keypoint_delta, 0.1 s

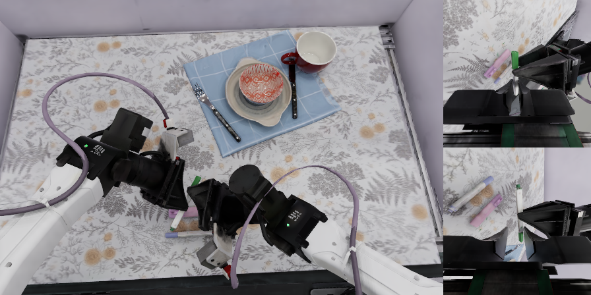R -51 631 96, -83 56 0, -53 -80 28, 36. L -81 624 84, 65 75 -9, 67 -64 -38, 11. Camera 746, 0 95 32, 100 0 0

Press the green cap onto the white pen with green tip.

R506495506502503510499494511 L496503491489509493503495483
